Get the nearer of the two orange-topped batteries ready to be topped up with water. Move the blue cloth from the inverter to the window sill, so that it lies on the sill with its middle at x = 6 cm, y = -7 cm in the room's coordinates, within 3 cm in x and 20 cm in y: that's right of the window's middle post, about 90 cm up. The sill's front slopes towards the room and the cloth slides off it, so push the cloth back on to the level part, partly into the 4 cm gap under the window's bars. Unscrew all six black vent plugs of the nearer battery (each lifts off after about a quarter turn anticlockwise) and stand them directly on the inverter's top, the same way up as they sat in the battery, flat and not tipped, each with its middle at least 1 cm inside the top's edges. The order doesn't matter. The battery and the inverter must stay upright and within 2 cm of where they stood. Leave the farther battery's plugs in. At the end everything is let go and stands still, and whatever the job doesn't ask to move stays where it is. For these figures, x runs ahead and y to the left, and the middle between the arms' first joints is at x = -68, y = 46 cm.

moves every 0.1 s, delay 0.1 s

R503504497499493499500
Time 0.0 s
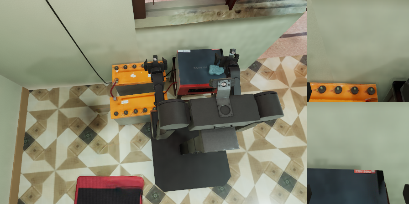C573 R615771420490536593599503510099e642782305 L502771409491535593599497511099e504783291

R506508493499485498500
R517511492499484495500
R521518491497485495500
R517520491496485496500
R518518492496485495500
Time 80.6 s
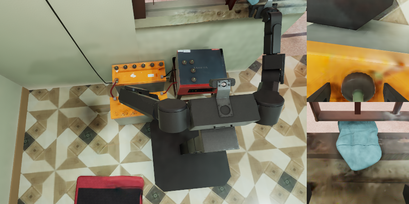C573 R656727473492547588600500509099e676738361 L503864348500600500404500474056e468749345

L499499499500501500475
L499499498499501500486
hold
L499499499500489500500
L500499499500478500500
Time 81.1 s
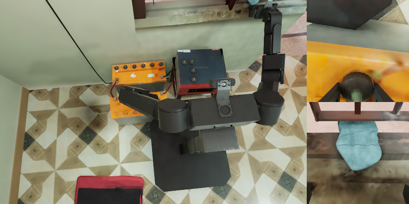C573 R656727473492547588600500509099e676738361 L503864348499600501405499469035e467750342

L500500499500468499507
L501500499500462499500
L499499499500460499500
L499499499500460499500
L499499499500460499500
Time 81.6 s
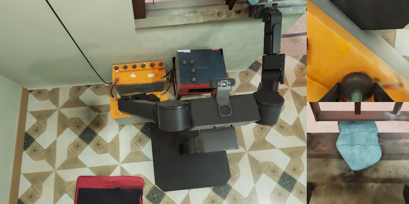C573 R656727473492547588600500509099e676738361 L503864348498600500445499416035e463754331

L499499499500461499500
L499499499501470499500
L499498499501478499500e497507475
L500498499500480499500e498506478
L501498500500479499500
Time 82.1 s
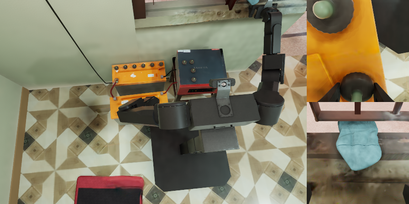C573 R656727473492547588600500509099e676738361 L503864347499600501496501400035e461758319

L501498501500481499500
L501498500500481499500
L502487501500489499500
L503476502
L510459508
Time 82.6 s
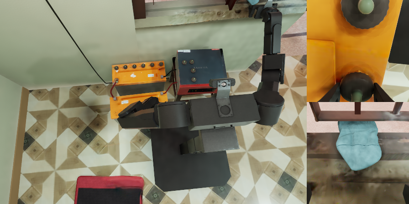C573 R656727473492547588600500509099e676738361 L505860347500600499521499402035e460759312

L509448514
L512443521
L516442524503501499500
L518440530504501499500
L518439531505501499500
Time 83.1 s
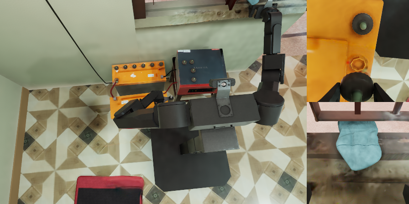C573 R656727473492547588600500509099e676738361 L512836353500600497522497402035e456755313

L516440529504501499500
L516441527503501499500
L516442529504501499500
L520442528504502498500
L525450530504502498500e503482541
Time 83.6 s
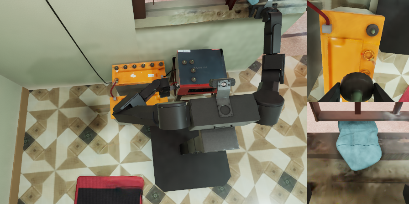C573 R656727473492547588600500509099e676738361 L518809363498600496522497402035e456750323

L531457532504502498500e504470556
L526469529503504500500
L524479525502503501500
L526490521e517485538
L523492526
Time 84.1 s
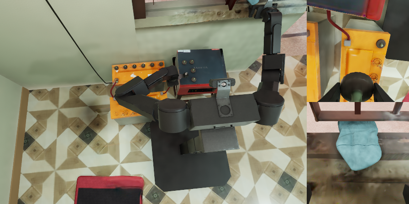C573 R656727473492547588600500509099e676738361 L532796376500600499521499402035e461742343

L522495529
L523499527
L523501526e523482534
L522499528e523476536
L518497532502501503500
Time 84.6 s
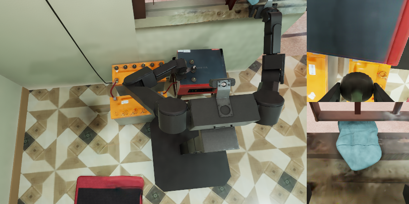C573 R656727473492547588600500509099e676738361 L545796388500600500520500402035e472738357

L522499529
L522503524e526483526
L518502523e523477526
L508499523502500503500
L505504515
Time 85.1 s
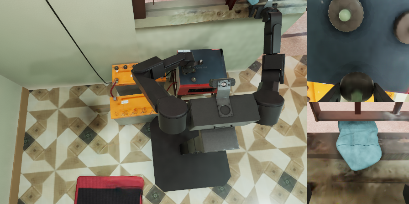C573 R656727473492547588600500509099e676738361 L555797400500600501521500402035e484731369

L504510508e511487511
L502510506e509484512
L498505508501501503500
L500502508
L501502505
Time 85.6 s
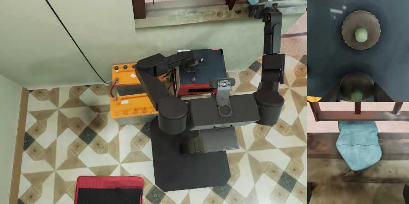C573 R656727473492547588600500509099e676738361 L557802402500600500521500402035e488728373

L500503504e505488507
L499505503e505487507
L496503504
L498499505
L499498503
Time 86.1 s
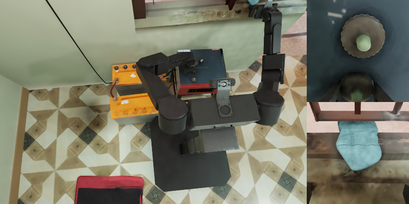C573 R656727473492547588600500509099e676738361 L557804402500600499521499402035e490726374

L500497503
L500497503
L500497503
L499497503
L499497503
L499498502
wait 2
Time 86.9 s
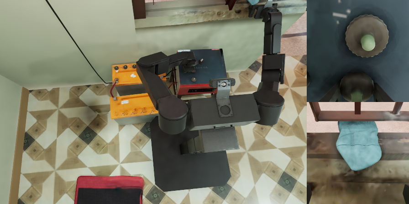C573 R656727473492547588600500509099e676738361 L557804402499600500520500402035e490725375

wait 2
L500499500500500499523
L500499500500500500523
L499498500500500500514
L499497500
L498487499e496486504
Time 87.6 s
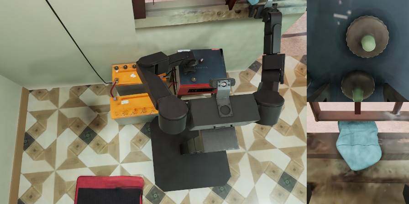C573 R656727473492547588600500509099e676738361 L558803403500600500520500402056e490724375

L498477497e493479505
L490475490502508501500
L481483478501513500500
L474494469500516500500
L475499468500517501500
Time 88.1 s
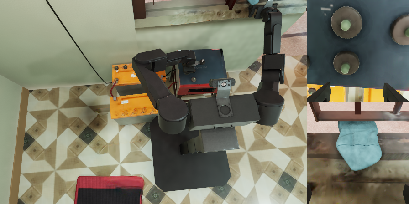C573 R656727473492547588600500509099e676738361 L554795395501600500505500400056e484717375

L478498469500517501500e479486493
L479498469500518500500e480485493
L475498470501518501500
L475499469500517500500
L477504468499517500500
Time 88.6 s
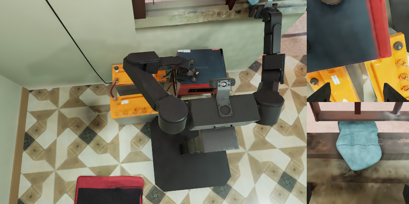C573 R656727473492547588600500509099e676738361 L544794381500600500473500404056e475713371

L478506470500517500500
L479512471500517500500
L480517470499517500500
L483525472498516501500
L485531472497516501500
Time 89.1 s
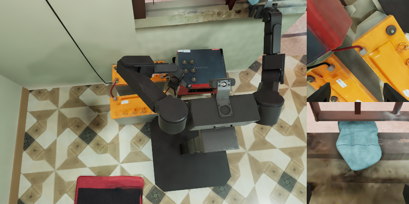C573 R656727473492547588600500509099e676738361 L535800370501600503443503418056e469714367

L487534476497516501500
L488534480497516501500e499523492
L488536484498516501500e502524492
L492537484498515500500
L491535486499515501500
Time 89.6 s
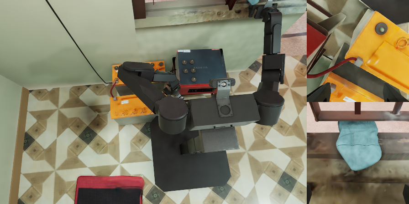C573 R656727473492547588600500509099e676738361 L530816363501600502420502440056e471722365

L493536484498516501500
L495537482498517501500
L494537482498517502500e509526494
L493537481498517502500e507527491
L496537480497515500500
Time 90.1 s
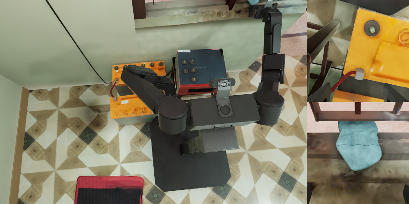C573 R656727473492547588600500509099e676738361 L526833357500600501405501468056e475730365

L494535484499517500500
L492535486499517501500e511522494
L490537483498517502500e509526489
L493537479498514501500
L495524488499509502500
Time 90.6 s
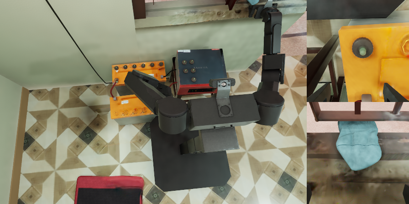C573 R656727473492547588600500509099e676738361 L523849352502600501400502499056e480739362

L497520493499505502500
L500521495500504500500e499521484
L498523492500504501500e497524479
L499519486
L493515494
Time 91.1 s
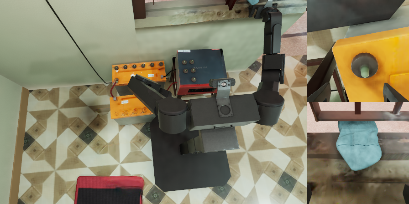C573 R656727473492547588600500509099e676738361 L524858349501600500400501506056e483747358

L495512500
L496511498e493513483
L500512493e493516480
L501512488497497499500
L491511492
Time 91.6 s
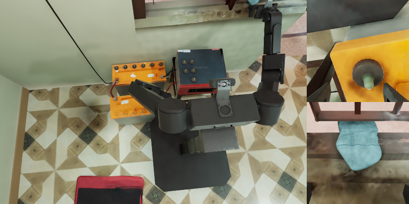C573 R656727473492547588600500509099e676738361 L525862350502600500400502507056e482751354

L493508498
L496506496e495507489
L497504493e494507489
L499503491
L494503492
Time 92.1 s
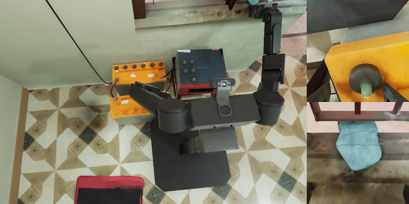C573 R656727473492547588600500509099e676738361 L525863352501600501400501507056e482753352

L494502493
L494502494
L497502496
L499501498
hold
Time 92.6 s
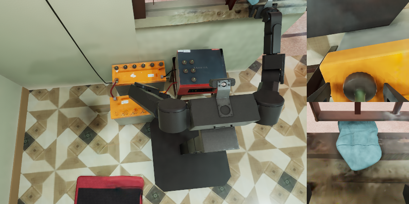C573 R656727473492547588600500509099e676738361 L523864350500600500400500506056e481753351

hold
hold
L499500500501500500475
L497500501501499500475
L497500500500500500486
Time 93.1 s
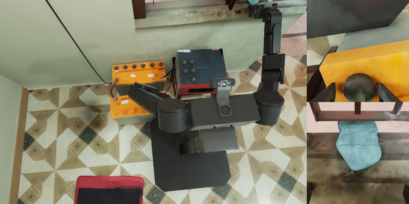C573 R656727473492547588600500509099e676738361 L522864350500600500400500506035e481754351

hold
L500500501500489500500
L500500501500478500500
L500500501501467499507
L500500501501462499500
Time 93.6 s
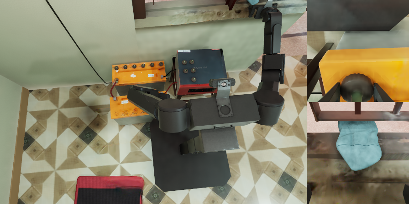C573 R656727473492547588600500509099e676738361 L522864350500600500403500477035e478756344

L500499501500460499500
L500500502500460500500
L500500502500460500500
L500500502500460499500
L500500502500469499500e501516463
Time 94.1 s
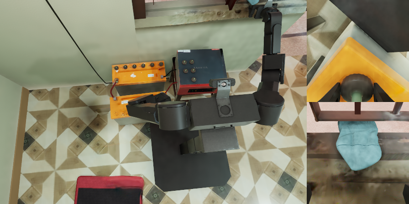C573 R656727473492547588600500509099e676738361 L523864350501600501443501418035e474764327

L499499502500477500500e503513471
L500499501500479500500
L499499501500480500500
L500500501500480501500
L499500501500480501500
